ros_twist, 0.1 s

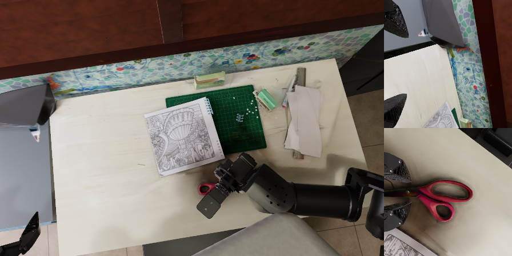R 256 -71 13, 0 0 -100, 77 64 0, 35. L 264 459 226, 76 -28 -59, -36 -93 -2, 92. Camera 200 48 1022, 23 -4 -97, -16 -99 0

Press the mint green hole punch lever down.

right_twist: {linear: {x: 0.002, y: 0.002, z: 0.009}, angular: {x: 0.00, y: 0.00, z: 0.00}}
right_gripper: {position: 0.036}
left_twist: {linear: {x: 0.000, y: 0.000, z: 0.000}, angular: {x: 0.00, y: 0.00, z: 0.00}}
left_gripper: {position: 0.092}
